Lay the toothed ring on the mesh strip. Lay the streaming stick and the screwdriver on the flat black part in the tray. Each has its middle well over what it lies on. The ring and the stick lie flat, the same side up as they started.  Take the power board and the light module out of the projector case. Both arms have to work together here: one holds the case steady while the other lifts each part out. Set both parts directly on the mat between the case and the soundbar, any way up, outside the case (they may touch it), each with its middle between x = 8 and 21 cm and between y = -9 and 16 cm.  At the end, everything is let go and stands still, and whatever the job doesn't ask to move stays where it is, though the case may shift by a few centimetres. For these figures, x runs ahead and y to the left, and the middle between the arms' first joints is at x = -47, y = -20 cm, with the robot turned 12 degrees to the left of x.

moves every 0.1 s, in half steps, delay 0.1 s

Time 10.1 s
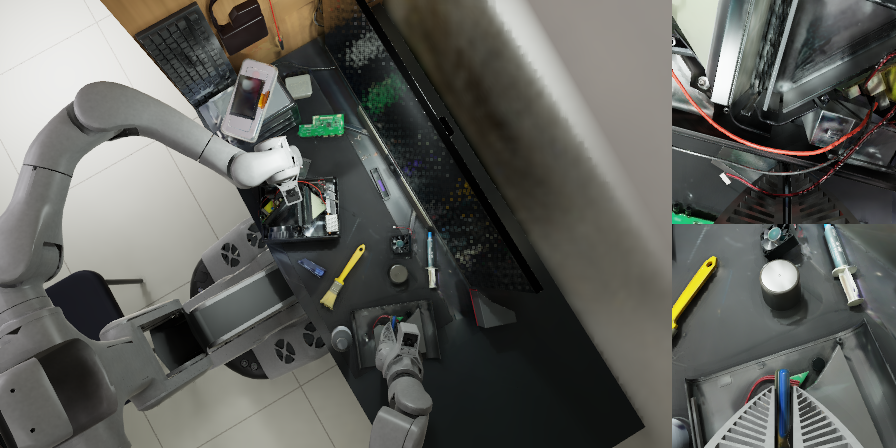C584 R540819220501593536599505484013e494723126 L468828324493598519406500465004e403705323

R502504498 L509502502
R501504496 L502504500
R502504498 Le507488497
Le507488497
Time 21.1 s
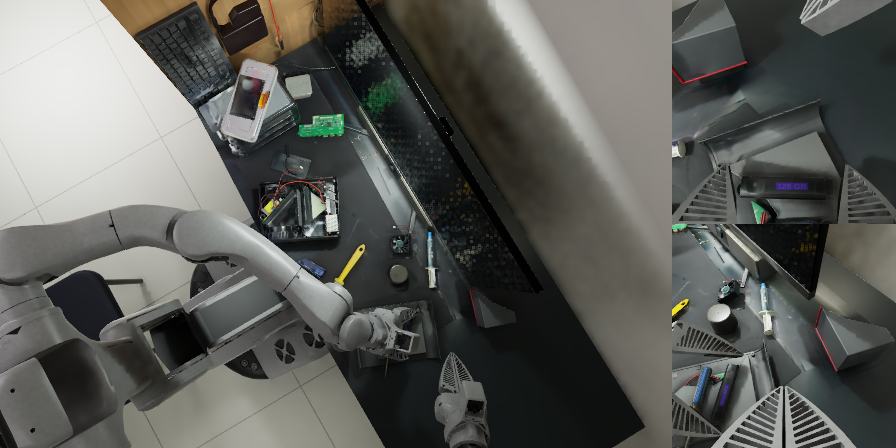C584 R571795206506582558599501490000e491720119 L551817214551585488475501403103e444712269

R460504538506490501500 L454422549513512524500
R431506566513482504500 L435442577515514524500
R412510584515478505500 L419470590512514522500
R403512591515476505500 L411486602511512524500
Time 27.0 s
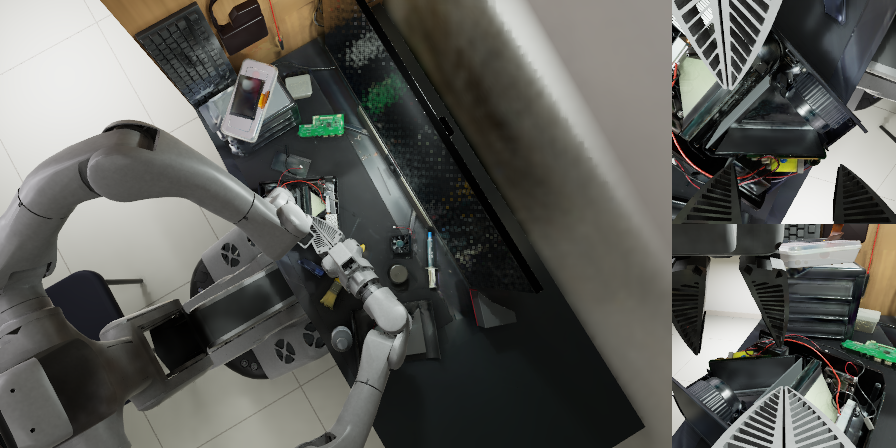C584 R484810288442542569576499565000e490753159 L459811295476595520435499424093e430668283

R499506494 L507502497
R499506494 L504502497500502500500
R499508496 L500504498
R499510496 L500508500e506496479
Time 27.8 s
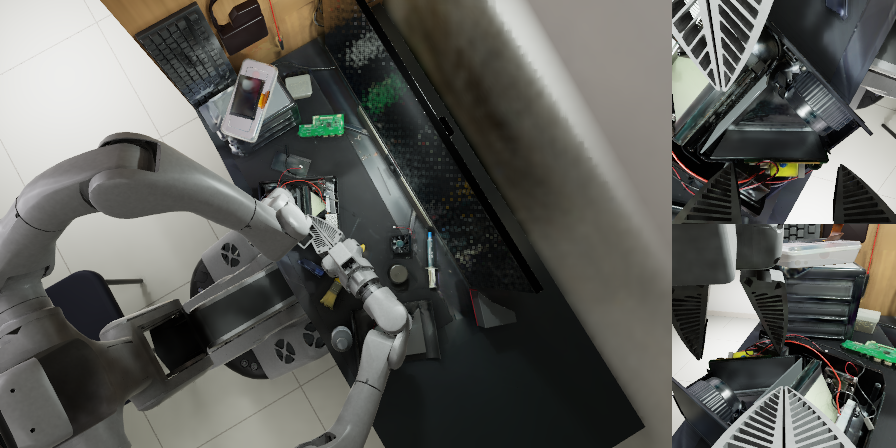C584 R484810288442542569576499565000e490753159 L460813295476595521434500425093e432667277

R499508494 L504506497
R499510494 L506504497e505500483
R499512494 L507504497e507500480
R499512494 L509500494
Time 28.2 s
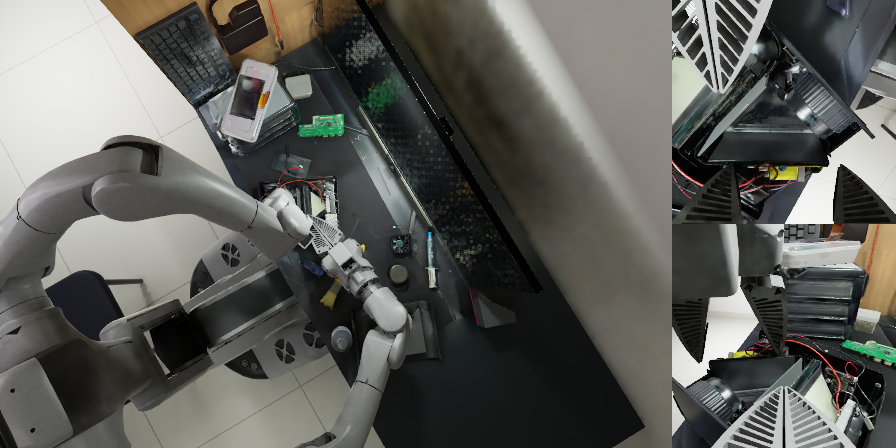C584 R484810288442542570576499565000e490753159 L460814295476595521434500425093e433668275

R499510494 L505500495
R499510494 L506500497
R499508494 L500500500
R499508494
R499508494
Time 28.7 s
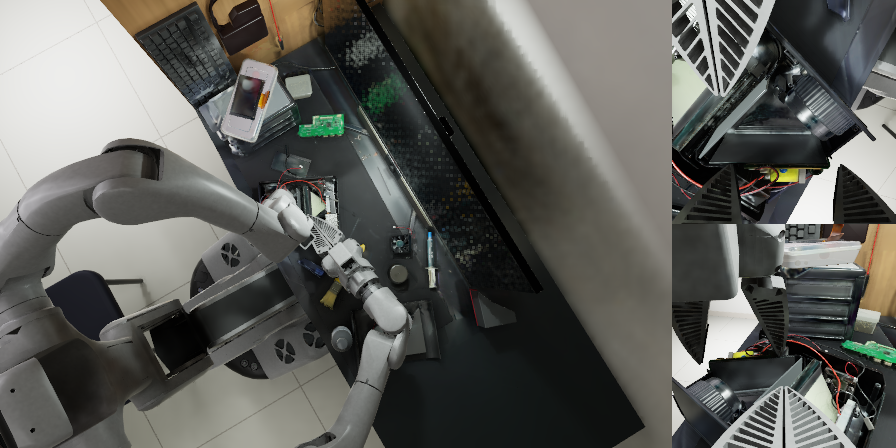C584 R484810288442542570576499565000e490753159 L460814295476595521434500425093e433668274

R499508494
R499510494
R499510496 L502500500500500500460
R499510496 L502500500500500500460
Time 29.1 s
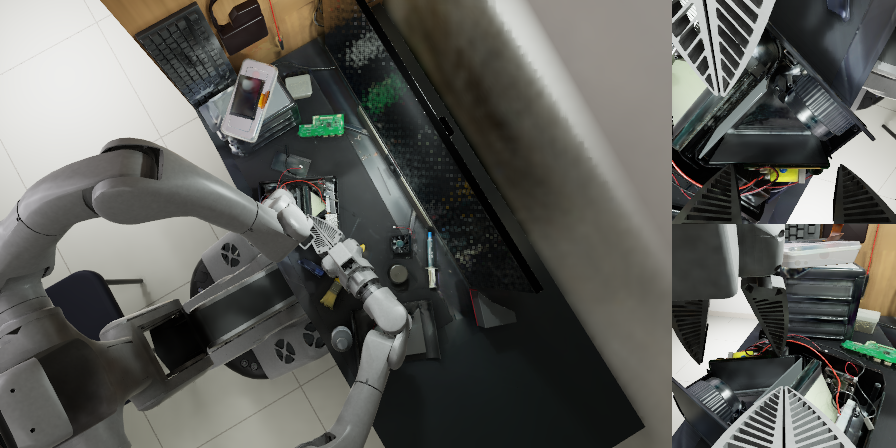C584 R484810288442542570576499564000e490753159 L460814294476595521434500425079e433667275

R499510494 L502500500500500500460
R499508494 L502500500500500500460
R499506494 L502500502500500500460
R499506494 L502496502
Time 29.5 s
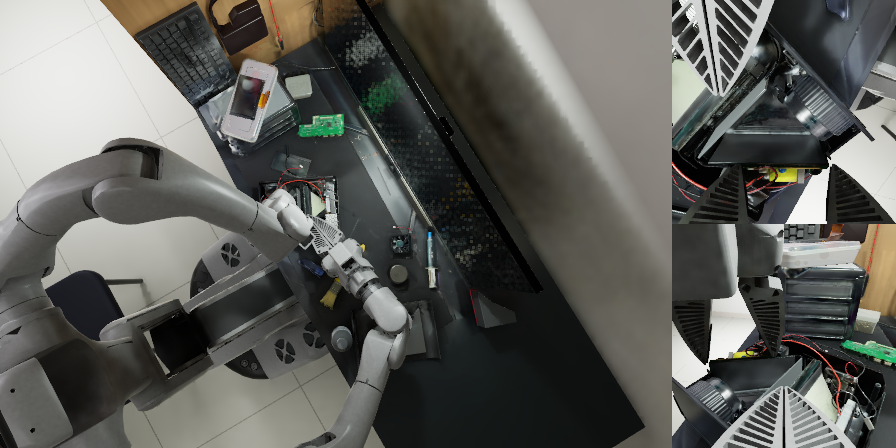C584 R484810288442542570576499564000e490753159 L460814294476595520434499425079e433667274

R499508494 L502490502
R499510496 L500468502
R499508496 L500446502
R499508494 L502420502
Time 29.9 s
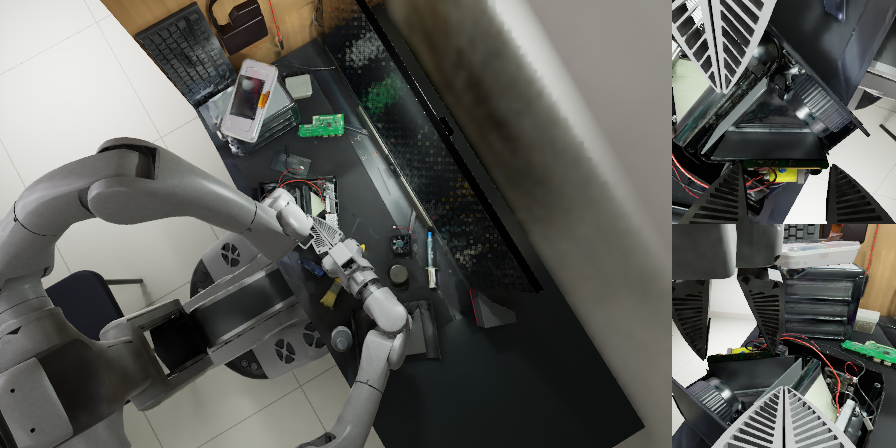C584 R484810288442542570577499564000e490753159 L460809294476595520434499425079e431664274

R499508494 L501406504
R499508494 L525418526502516500490
R499510494 L547438544502530500490
R499510496 L569470554500542500490
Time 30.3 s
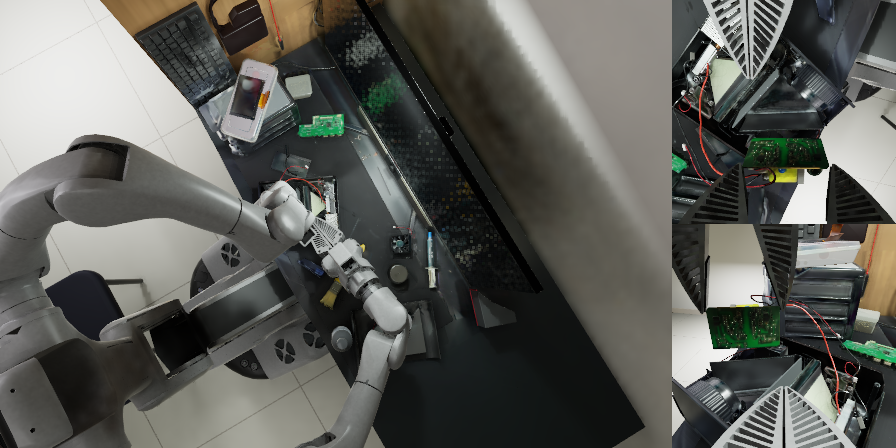C584 R484810288442542570577499564000e490753159 L465794298478595523426499433079e426657272

R499510496 L586490567500552500490
R499510494 L590500569500556500490
R499508494 L590504567498556500490
R499508494 L590504567498556500490e508532545
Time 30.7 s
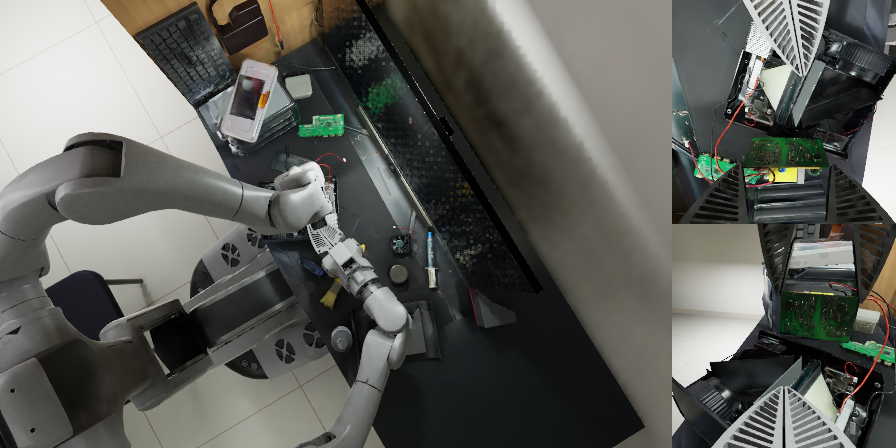C584 R484810288442542570576499564000e490753159 L484792314489595531406500467077e427659275

R499508494 L590504569498556500460e508538551
R499510494 L571526556498544500460
R499510494 L558542548498538500460
R499510494 L531566527498522500490
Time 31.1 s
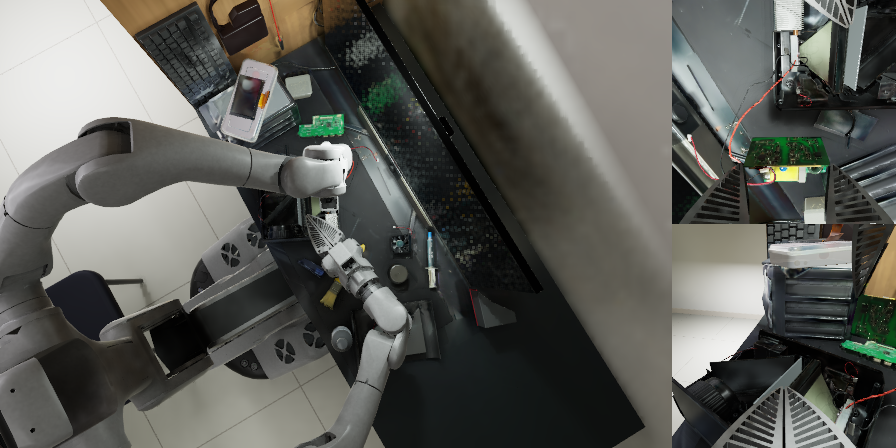C584 R484810288442542570576499564000e490753159 L501795326501595532400500503077e430667281

R499512494 L508582509
R499512494 L496586503
R499510494 L497582505e518558519
R499510494 L497556505e509542517
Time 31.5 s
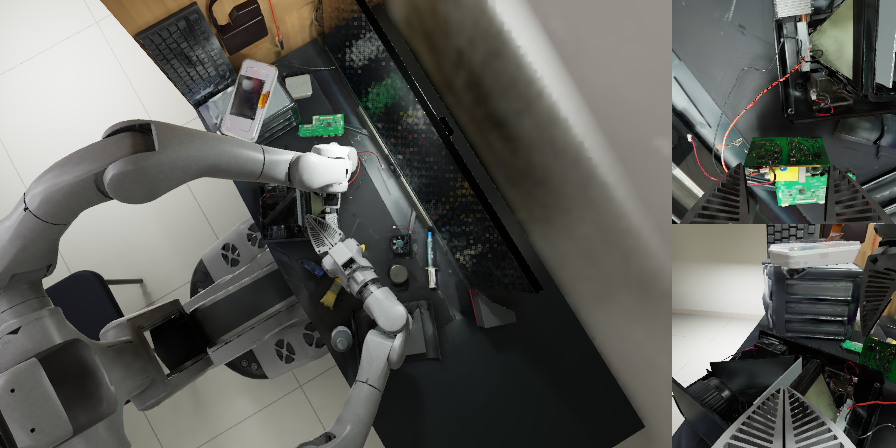C584 R484810288442542570576499565000e490753159 L503811327502595532400500506077e434676284

R499508494 L495534505
R499508494 L500516508
R499508494 L501510506
R499510494 L501504506
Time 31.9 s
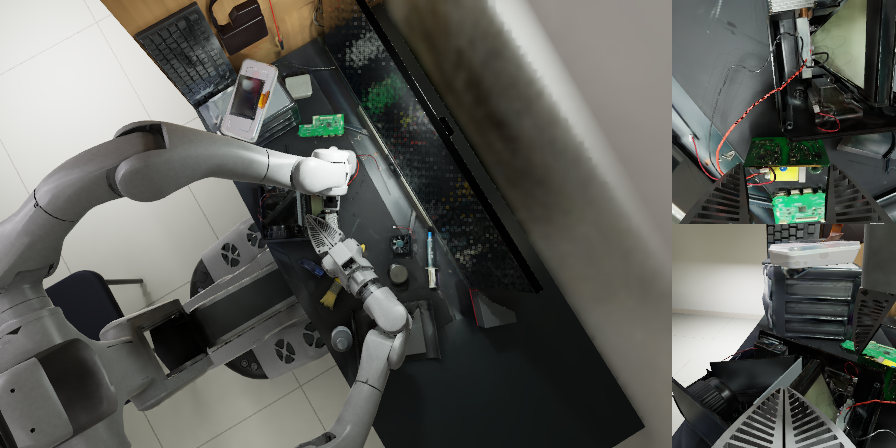C584 R484810288442542570576499564000e490753159 L502816327501595531400500505077e435680285

R499510494 L503500506
R499512494 L503498506
R499512494 L501498506
R499512494 L501500506
R499510494 L501500506
R499508494
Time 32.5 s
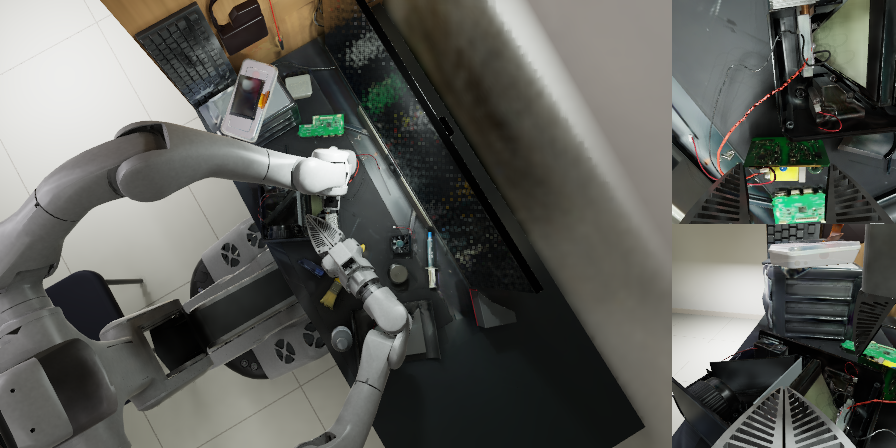C584 R484810288442542570576499565000e490753159 L502816327501595531400500505077e435681285

R499508494
R499508494
R499510494
R499510494
R499494494496498501540 L500498500500498500516
R499478494496498501540 L500498500500498500516
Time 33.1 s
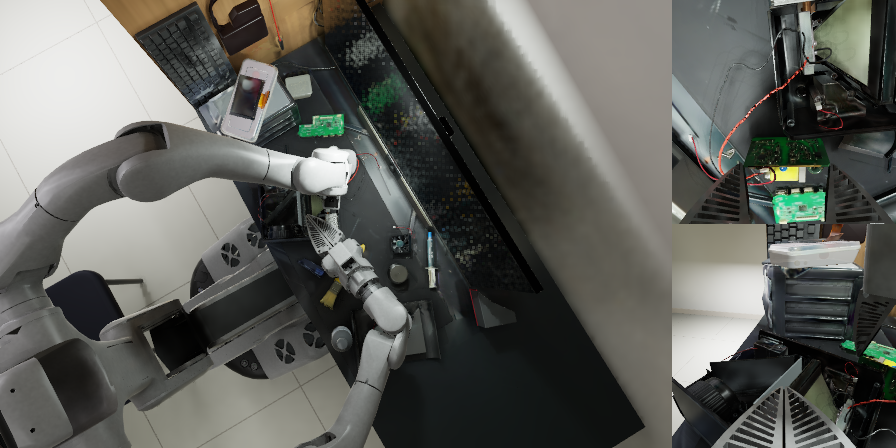C584 R484810288442542569576500564013e490753159 L502816328502595532400500505077e435680285

R499480494498500500539 L500478498498494498515
R504488497500500500517 L500458498495490497500
R506494501500502500507 L497446493488472488500
R504494501 L491444485482456481500
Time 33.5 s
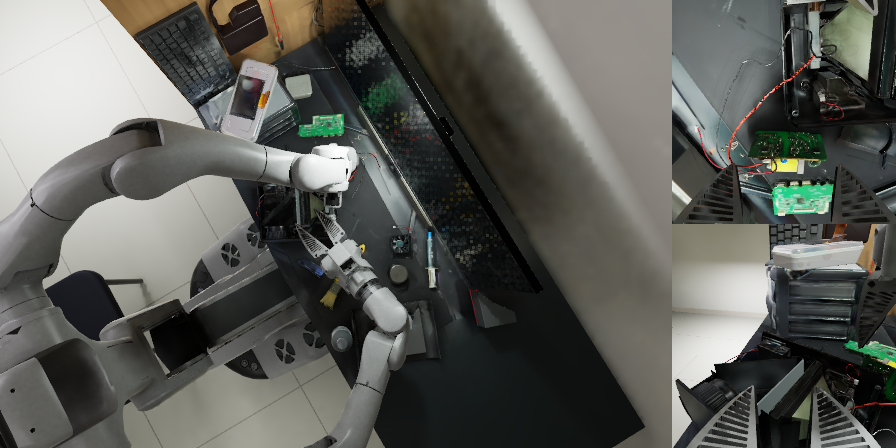C584 R484809287441543569576500565051e491751157 L502810326502596528400504495090e432676288

R504476501493508497500 L478454471480450479500
R504460501485514495500 L467468453479450477500e437452553
R510462498478516492500 L461476446480450479500e432462560
R516474497476518490500 L454480450480450481500
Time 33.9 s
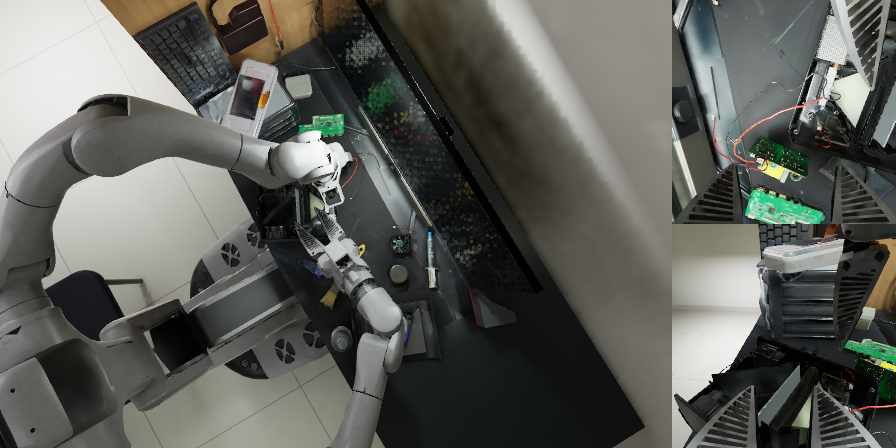C584 R484804288448551569581503558051e494746153 L497803317510598516410516459090e421667296

R528480497475520488500 L456482447480450481500
R536486495473522489500 L457482443480452479500
R540490495473522489500 L459488445480456481500
R540492497473522489500 L462490448481458483500
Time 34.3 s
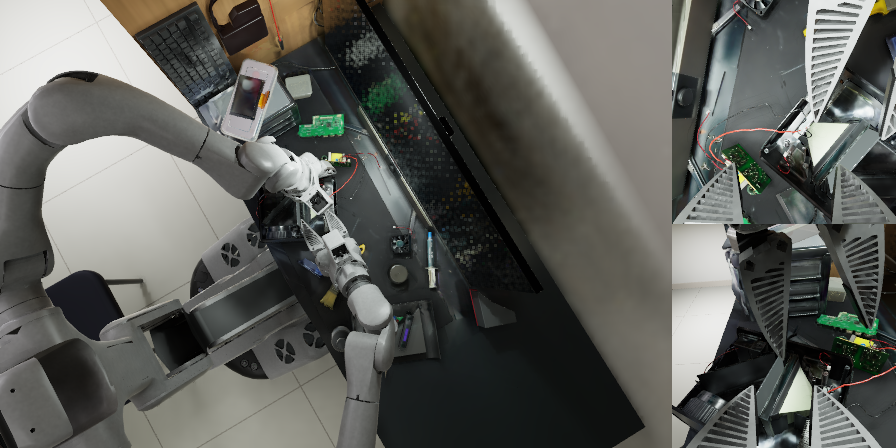C584 R491803287463567564590507544051e498737153 L490800304521597507432520429090e408665307

R536494499473524489500 L470494449483458485500
R533496502471524487500 L474498448483458485500e446536549
R522508500471522487500 L480500447483458483500e448540546
R514512501471522487500e496494578 L476508448481456483500
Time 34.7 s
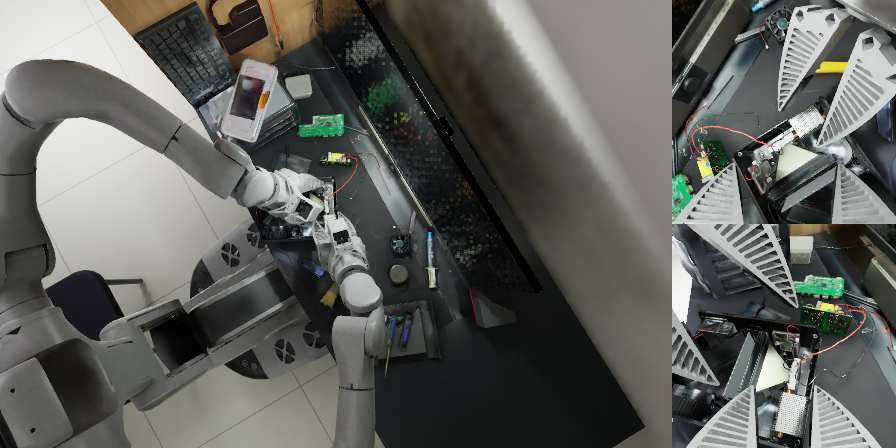C584 R498805287481582554597506526051e500732163 L485798294532595504460517410090e397670316

R506522501472522489500e489502581 L488504437478456480500
R494534499472520491500 L494504434478454480500
R491528498479514494500 L494510434478452480500
R487522498485510497500 L492518436476450478500
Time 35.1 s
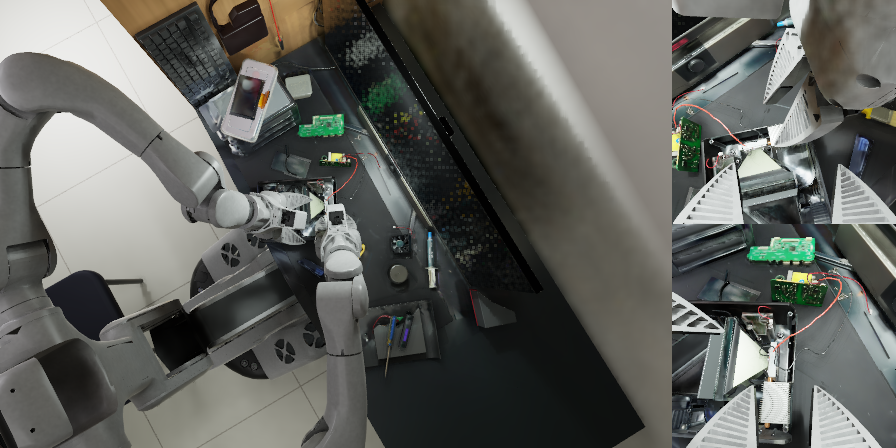C584 R501810287495592540599501510051e498731176 L485799281545589504493508401090e391677322

R492512500492506500500e499482518 L491540453484470489500
R490504500e510470500 L490558467491490498500
R510484512 L495538485
R507488507 L494516491e512502498
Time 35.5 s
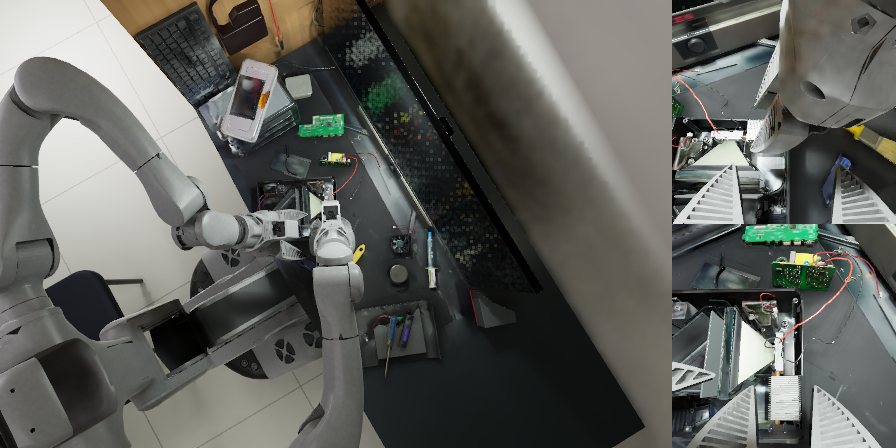C584 R499812287496593536600502508051e498729181 L484807275550587503506500400090e392685324

R502496502 Le507494497
R500496502 L506494497
L504496497
L502498498
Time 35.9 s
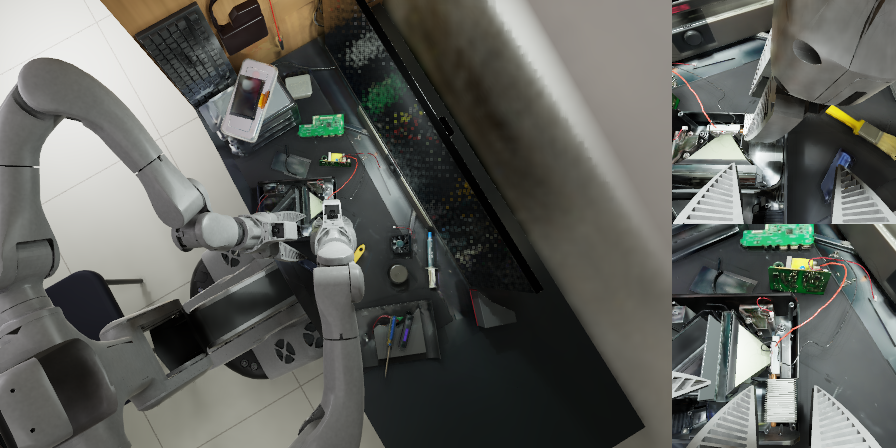C584 R500811287496593536600502507051e498729181 L483807275549587504507501400090e392685324

hold
hold
hold
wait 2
R500502500502500498500 L500504500500500500460
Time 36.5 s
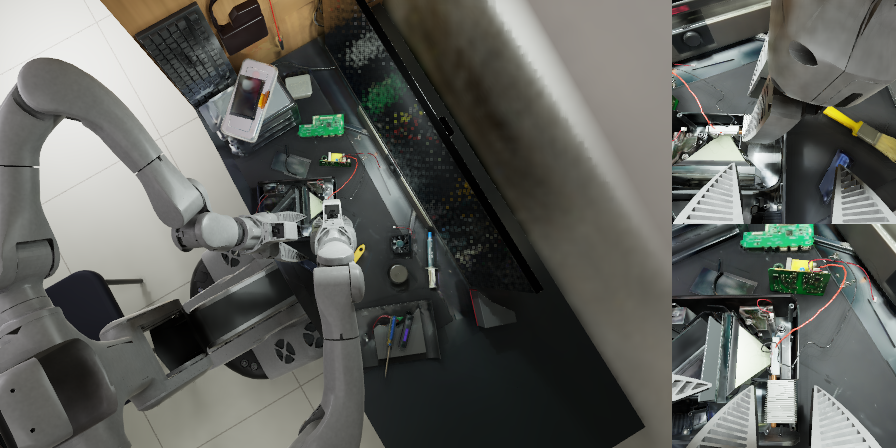C584 R500811287496593537600502507051e498729180 L483807274550587503507500400090e392685324

R498506502 L500508500500500500460
R494508503 L500510502500500500460
R495506505e509476494 L500512502500500502480e515490493
R497508505502498498500e511470492 L501512504500500502490e517486491
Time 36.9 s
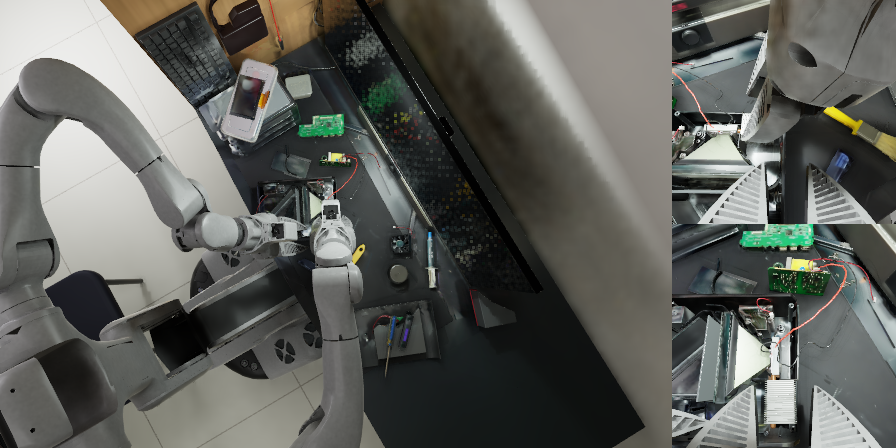C584 R498814286495593536600502508051e498728180 L483809274549587503506500400026e393685323

R511488514505500495500 L507502503
R505496507 L505504503
R502506500 L501510504
R500510500e504482497 L501512504
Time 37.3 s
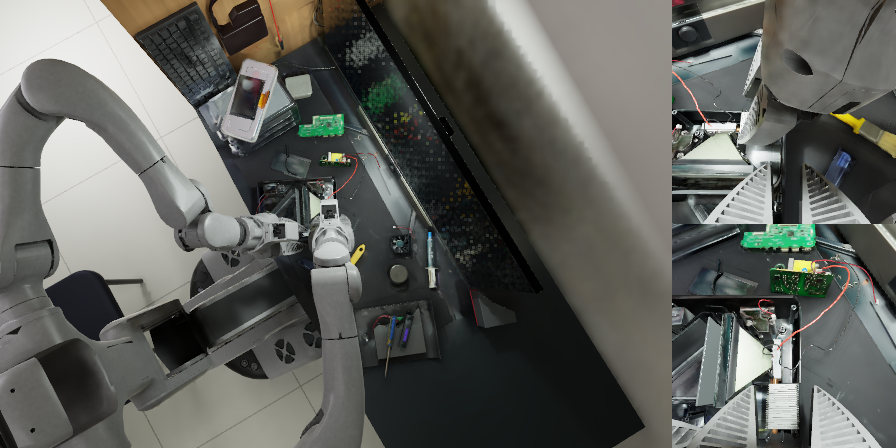C584 R499813288497592538600500508051e499725179 L483810274549587503506500400026e395684322

R500512500e506480497 L501512504e515490491
R508496509 L501512504e517488491
R503502506 L509504504
R500510500 L505508505
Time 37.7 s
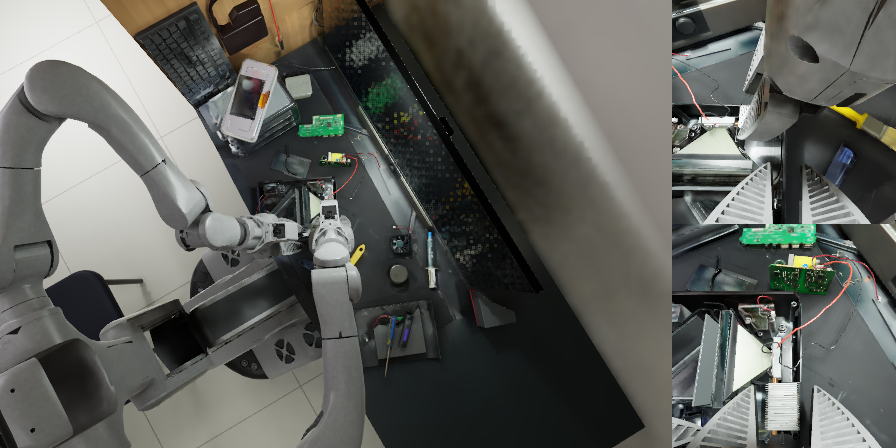C584 R499815288497592538600500508051e500723179 L483812274549587503506500400026e397683322

R500512500 L503510504
R500512500e500492502 L501512504
R500512500e502490502 L501514504e513494493
R501500508 L501510504e513490492
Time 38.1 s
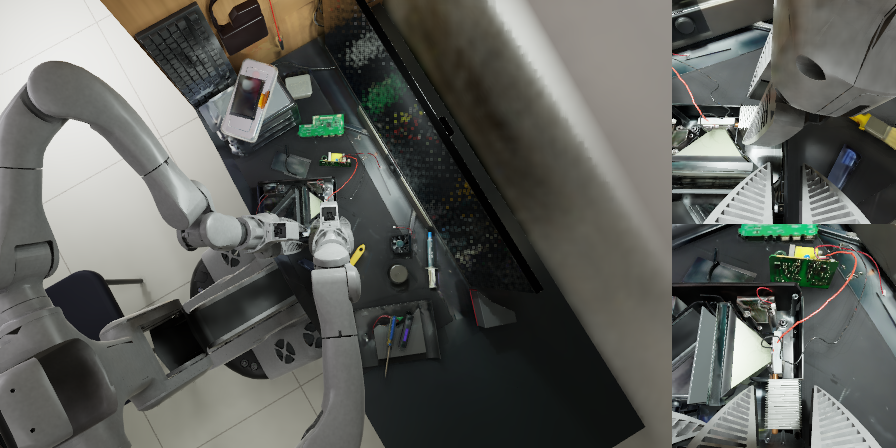C584 R499817287497593538600500508051e500723178 L482815275548587503507500400026e398684321

R501500504 L507498505
L505500503
L503500504
hold
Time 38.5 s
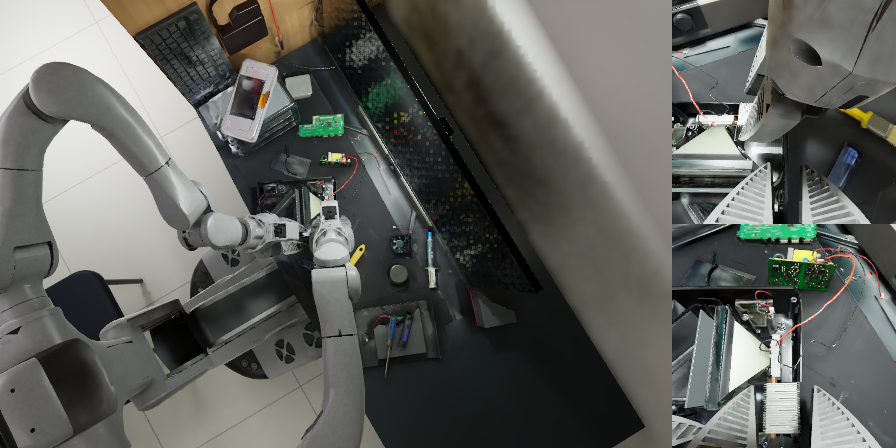C584 R499817288497592538600500507051e500723179 L483815275549587503506500400026e399683321

hold
R498500500500498500460 L500502502500502500474
R498500500500498500460 L500502502500502500474
R502500502500500500469 L498500502502500500494
R502500500500500500470
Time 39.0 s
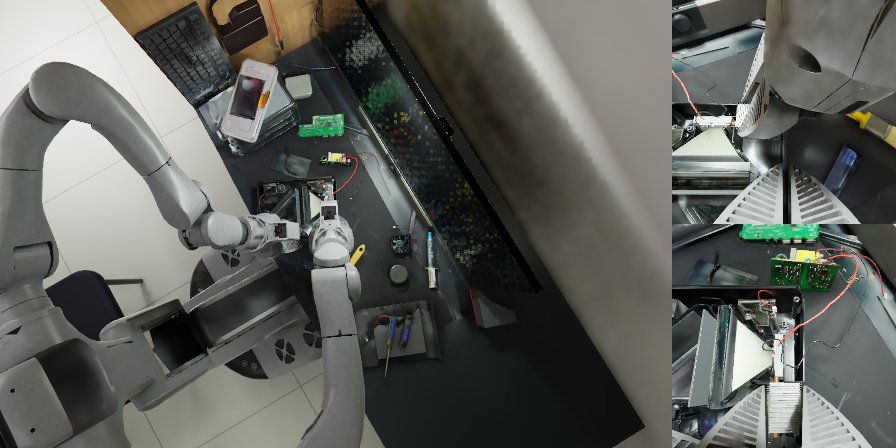C584 R499817288497592538600500508031e500723179 L484815275549587503506500400003e399683321

R502500498500500498470
hold
R504496497
R504492497
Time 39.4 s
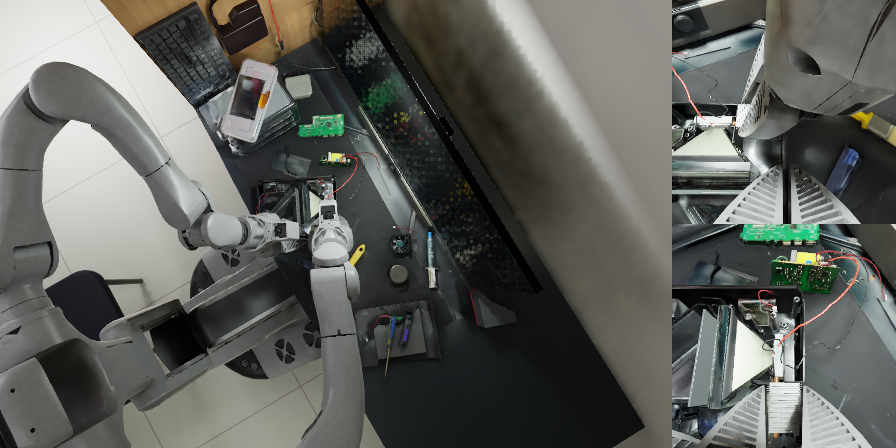C584 R499817288497592539600500508031e500722179 L483815275549587503506500400004e399683321

R502472498
R502454498
R500428498 L499502504
R498414500 Le509486492
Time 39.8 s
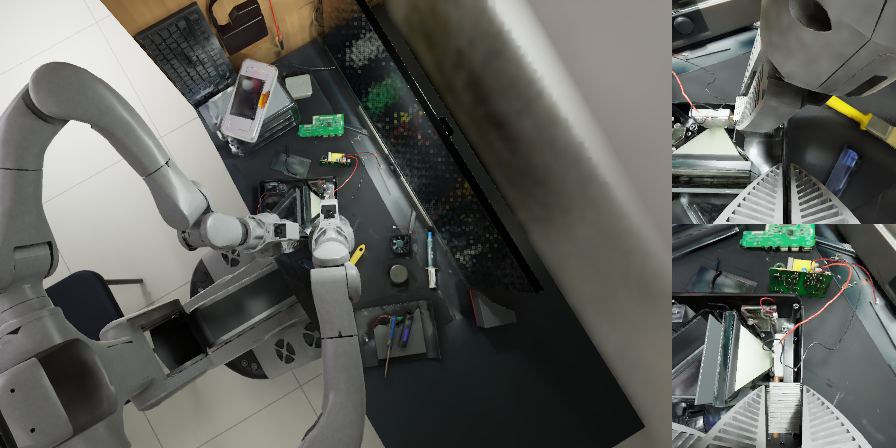C584 R499809288497592538600500508031e500718179 L484815275550587503506500400004e399682320

R522414500 Le510484490
R541418501e504434501
R584452501e502450502
R615480505
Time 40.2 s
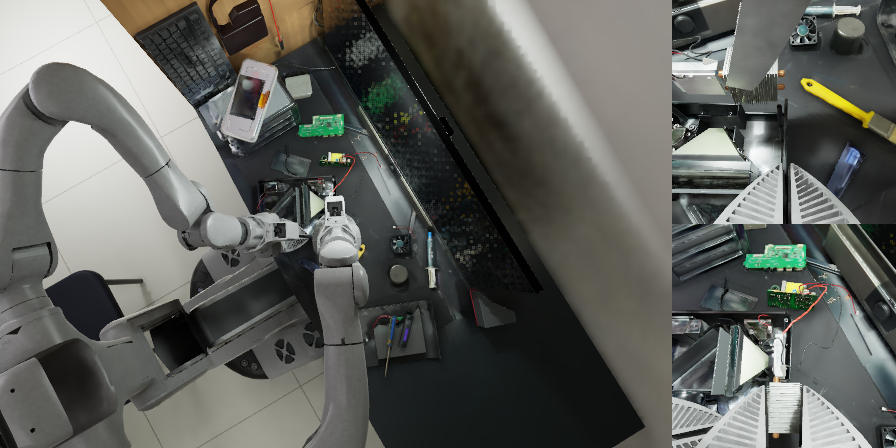C584 R507796287497593537600500508031e501710179 L483815275549587503506501400004e400681320

R586524504
R550552507
R515574503 Le508486490
R498580502 Le510484490
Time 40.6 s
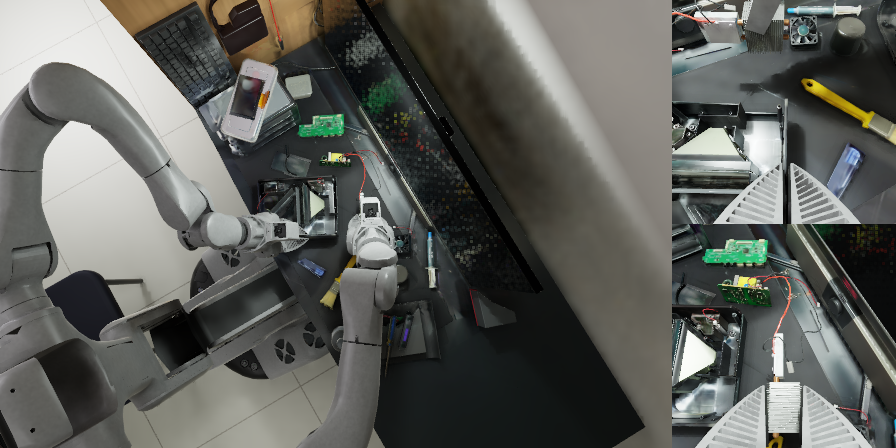C584 R521804287498592538600499508031e501711180 L483815275549587503506500400004e401681319

R492578501
R494572501
R494550501e493542503
R494530501e494530503
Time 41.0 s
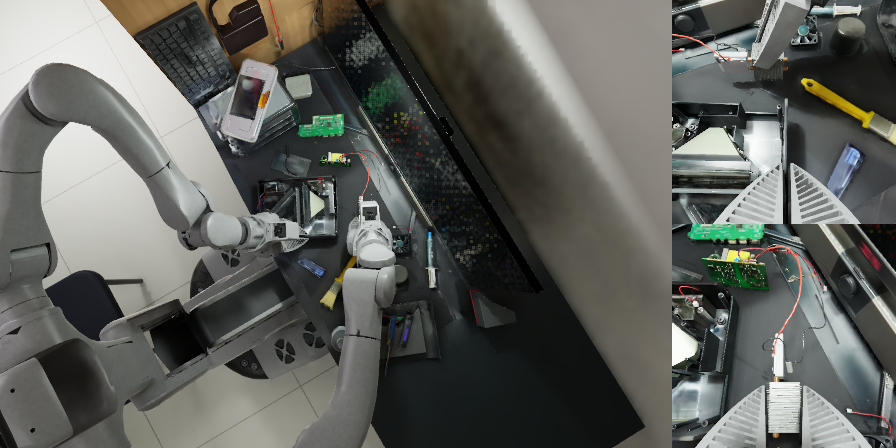C584 R521816288498592539600498508031e500718180 L483815275549587503506500400004e401679318

R491522498
R497516496
R498508498 Le507490493
R496506499 Le507490493
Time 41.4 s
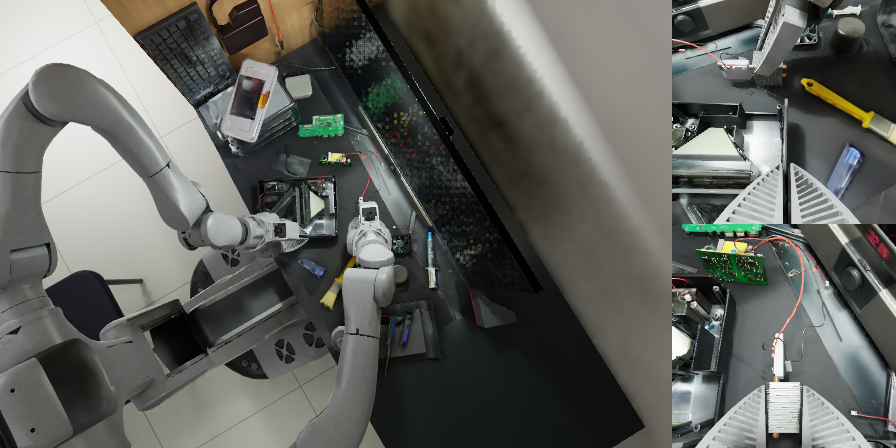C584 R521819288498592538600499508031e499721181 L483815275549587503506500400004e402679318

R496504501
R496504501
R496504501
R494504501
R496504501
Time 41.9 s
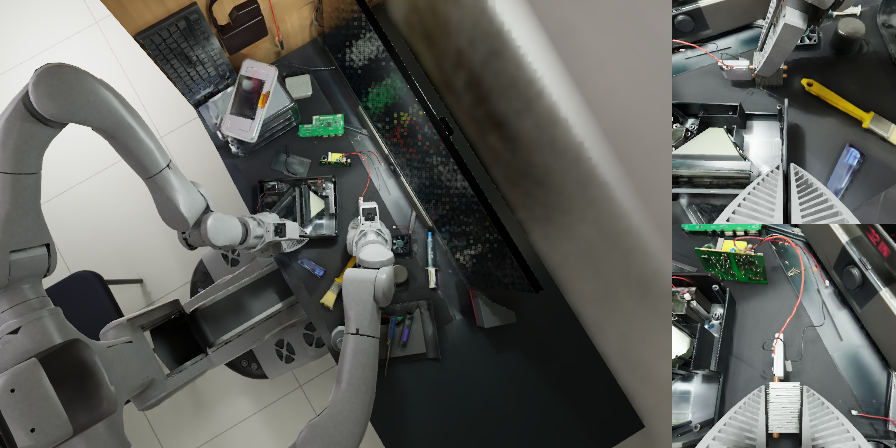C584 R521819287498592538600499508031e499721181 L483815275549587503506500400004e402678317

hold
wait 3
R498498500500500500518 L502500500500500500531
R500498500500500500518 L502498500500500500531
R500478500500500500517 L500480500500500500521
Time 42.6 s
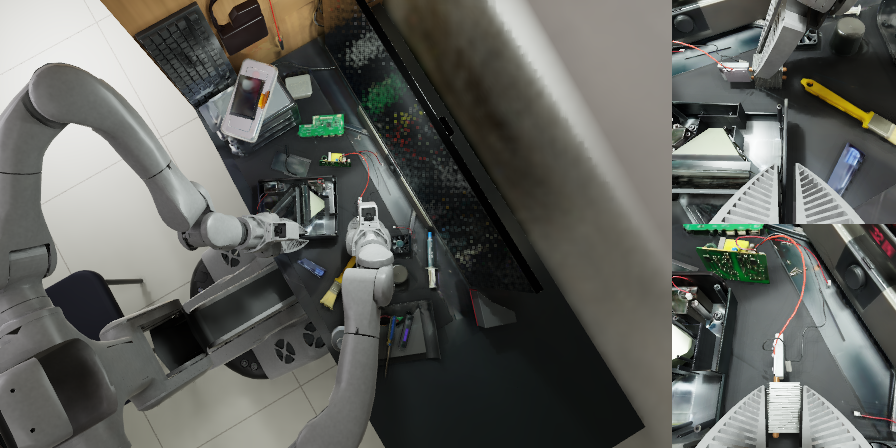C584 R520819288498592538600499508045e500721180 L483815275549587503506501400030e401677317

R500460500 L500462500
R504430487 L490434500
R506408477 L480416502
R511422470 L478426504
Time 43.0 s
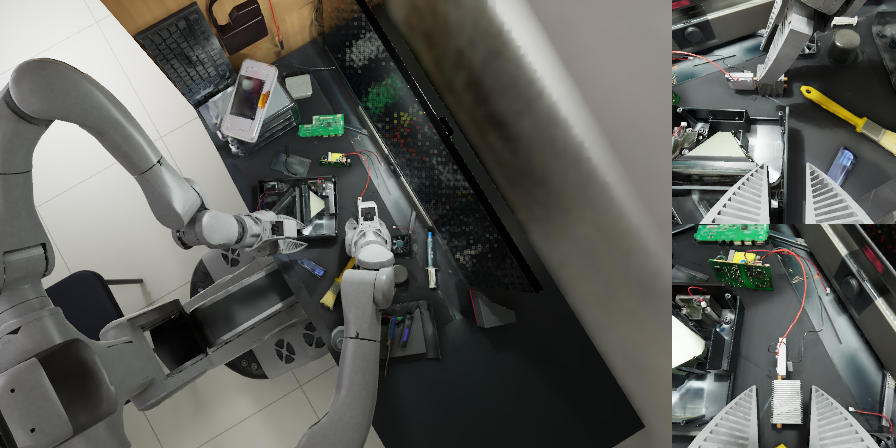C584 R520809285497592538600500509047e501716178 L481804275549587503506500400033e396671317

R510444468 L477446506
R506470479 L483474505
R503484493 L492492501
R500492498 L494502499
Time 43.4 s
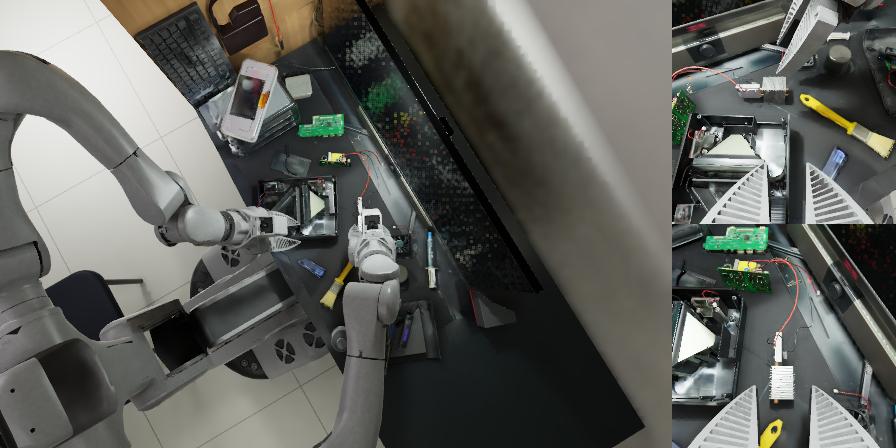C584 R521802281498592538600499508047e502712174 L479797276550586503506500400033e388667317

R500492498 L494502499
R500492498 L494502501
R500494500 L494502501
R500496500 L496502499
hold
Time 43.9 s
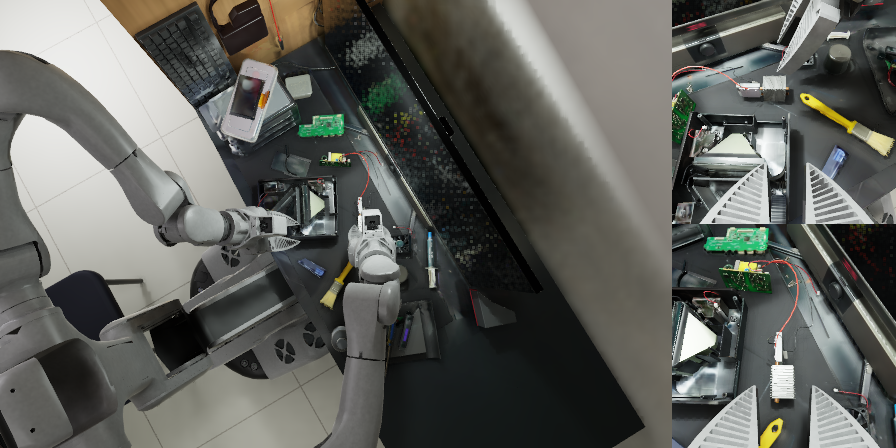C584 R521802281498592538600499508047e502711174 L479797276550587503506501400033e388667317

hold
hold
hold
hold
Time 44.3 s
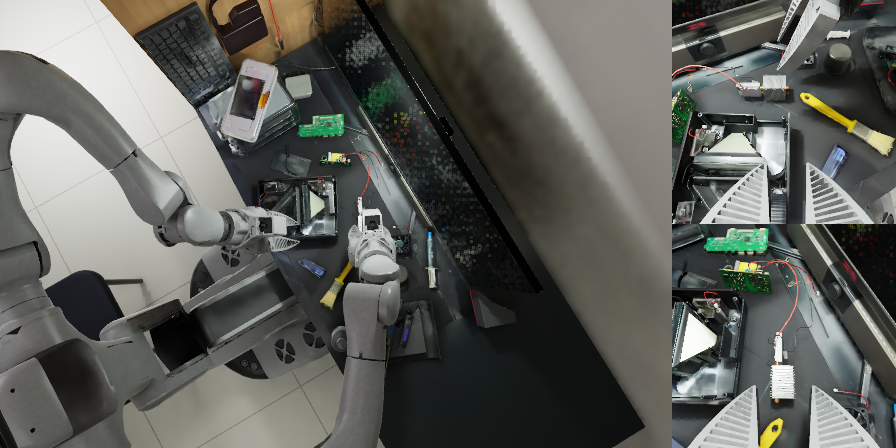C584 R521802281498592538600499508047e502711174 L479797276550587503506501400033e388667317

hold
hold
hold
hold
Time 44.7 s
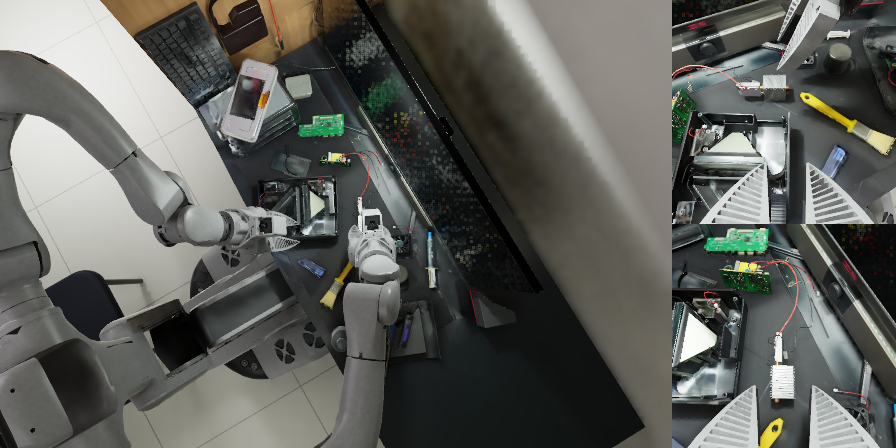C584 R521802281498592538600499508047e502711174 L479797276550587503506501400033e388667317

hold
hold
hold
hold
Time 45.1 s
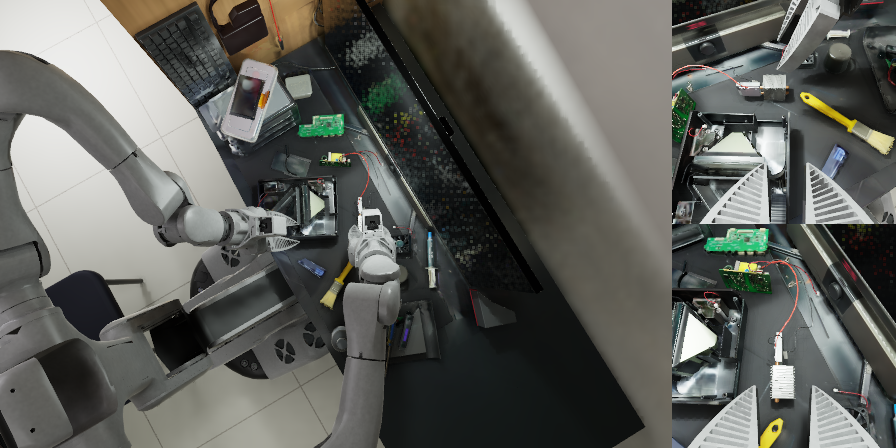C584 R521802281498592538600499508047e502711174 L479797276550587503506501400033e388667317

done
